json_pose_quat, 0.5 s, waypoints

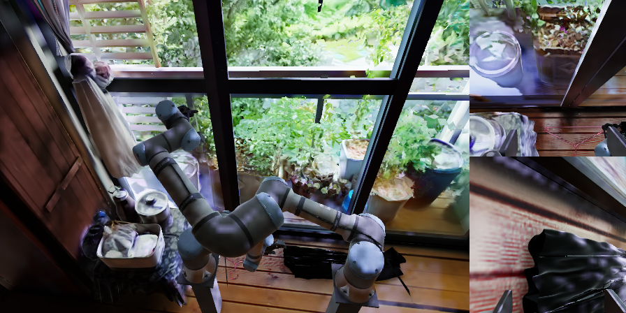R 354 -36 95, 24 -67 -70, 11 -70 70, 88. L 374 394 910, 46 -1 -89, 1 -100 2, 88. Camera -560 -2 1703, 73 16 -67, 15 -99 -7
{"right": {"position": [0.354, -0.036, 0.095], "rotation": [0.373, 0.918, 0.095, 0.092], "gripper": 0.088}, "left": {"position": [0.374, 0.394, 0.910], "rotation": [0.009, 0.972, 0.006, 0.236], "gripper": 0.088}}

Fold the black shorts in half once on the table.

{"right": {"position": [0.355, -0.060, 0.036], "rotation": [0.376, 0.918, 0.093, 0.091], "gripper": 0.052}}
